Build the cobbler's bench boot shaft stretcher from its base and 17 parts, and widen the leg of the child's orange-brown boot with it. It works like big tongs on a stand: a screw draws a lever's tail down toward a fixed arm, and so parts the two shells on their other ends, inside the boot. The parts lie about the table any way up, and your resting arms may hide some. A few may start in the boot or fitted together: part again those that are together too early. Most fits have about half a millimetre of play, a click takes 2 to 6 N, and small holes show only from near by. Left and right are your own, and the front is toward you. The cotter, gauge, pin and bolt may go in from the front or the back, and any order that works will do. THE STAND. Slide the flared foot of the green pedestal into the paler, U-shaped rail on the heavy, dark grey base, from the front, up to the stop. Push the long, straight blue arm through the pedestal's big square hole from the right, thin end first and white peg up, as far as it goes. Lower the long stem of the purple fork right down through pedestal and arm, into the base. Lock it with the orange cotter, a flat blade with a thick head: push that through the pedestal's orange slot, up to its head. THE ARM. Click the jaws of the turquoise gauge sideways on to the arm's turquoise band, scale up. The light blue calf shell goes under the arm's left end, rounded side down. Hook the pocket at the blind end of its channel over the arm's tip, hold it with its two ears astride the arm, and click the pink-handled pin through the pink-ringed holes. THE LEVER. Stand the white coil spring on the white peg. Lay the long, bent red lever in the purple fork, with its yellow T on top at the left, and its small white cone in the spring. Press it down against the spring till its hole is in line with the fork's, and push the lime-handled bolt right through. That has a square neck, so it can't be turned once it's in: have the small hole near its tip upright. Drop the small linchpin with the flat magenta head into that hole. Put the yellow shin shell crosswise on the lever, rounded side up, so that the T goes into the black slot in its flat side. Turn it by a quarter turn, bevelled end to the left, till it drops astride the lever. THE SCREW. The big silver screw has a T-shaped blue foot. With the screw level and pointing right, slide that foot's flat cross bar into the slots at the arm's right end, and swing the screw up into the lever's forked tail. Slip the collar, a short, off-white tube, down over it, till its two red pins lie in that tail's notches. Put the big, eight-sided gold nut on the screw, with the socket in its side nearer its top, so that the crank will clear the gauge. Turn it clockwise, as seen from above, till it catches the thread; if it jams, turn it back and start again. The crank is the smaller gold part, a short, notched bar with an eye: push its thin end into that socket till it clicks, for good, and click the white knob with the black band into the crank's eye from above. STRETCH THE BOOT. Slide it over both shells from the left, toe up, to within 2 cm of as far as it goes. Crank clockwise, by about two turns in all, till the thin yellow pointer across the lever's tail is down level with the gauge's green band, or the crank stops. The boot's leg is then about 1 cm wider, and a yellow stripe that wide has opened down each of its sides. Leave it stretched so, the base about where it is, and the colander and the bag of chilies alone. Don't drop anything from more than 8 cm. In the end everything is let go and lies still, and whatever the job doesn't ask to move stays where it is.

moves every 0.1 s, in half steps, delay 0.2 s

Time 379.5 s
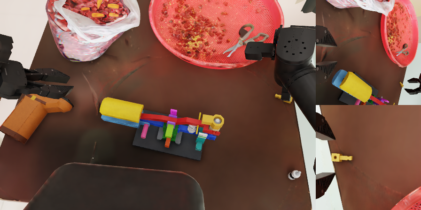C563 R606698360532594488537500593066e587627282 L434667349568567531542500409031e353603256

R516504499
R510506500
R506506501500502500500
R504504499
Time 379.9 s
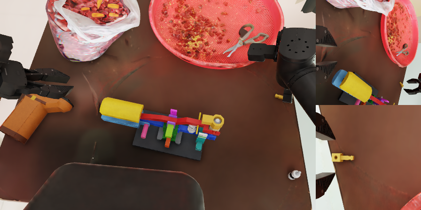C563 R609700359531594486540500592066e587625283 L434667349568567531542500409031e353603256

hold
hold
hold
R504510501500502500484
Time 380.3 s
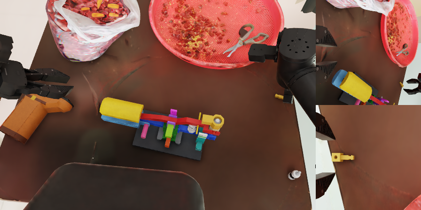C563 R610701359531594486540501591066e586625283 L434667349568567531542500409031e353603256

R508520499500502500484
R508520497500502498488
R503512495500502498495
R502510498
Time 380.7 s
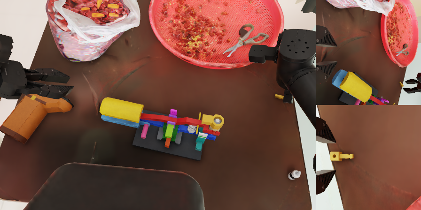C563 R611703359531594486541500591053e586626283 L434667349568567531542500409031e353603256

R504512497
R506514497e501492504
R506514497e501490504
R512506498
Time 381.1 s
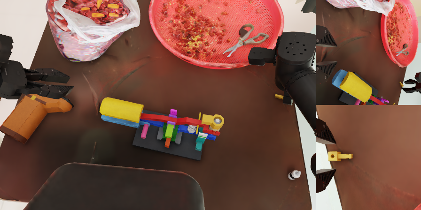C563 R611706359531594485542500591051e585626284 L434667349568567531542500409031e353603256

R508506497
R504504497
R502504498
hold
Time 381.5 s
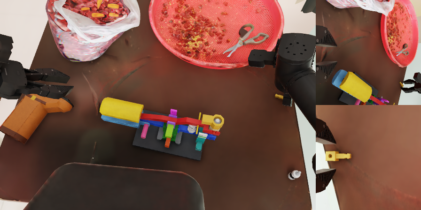C563 R612708359532594485542500591051e585626284 L434667349568567531542500409031e353603256

hold
hold
hold
R500500500498500500460
R500500500498500500460
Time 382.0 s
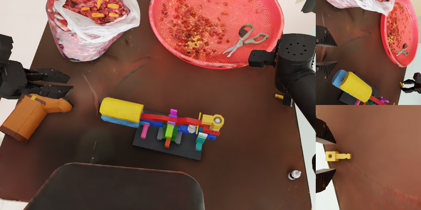C563 R612708359532594485542500591051e585626284 L434667349568567531542500409031e353603256

R500498500500500500468
R500498500500500500486
R502498500500500500490
R502500500500500500490
